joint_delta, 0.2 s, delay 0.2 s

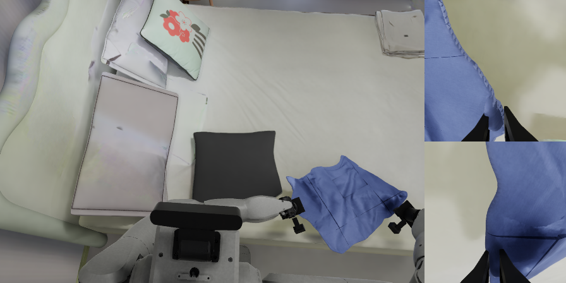R joints 0 -83 44 52 60 38 -11, 367 -857 111, 34 2 -94, 66 70 26, 10. L joints 33 -7 -83 -76 -58 12 62, 336 -391 111, 16 -41 -90, -34 83 -44, 14. Camera 53 -29 1434, 41 3 -91, 8 -100 1

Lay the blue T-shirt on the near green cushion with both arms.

R531421509595419476531490 L515525511422499525554486
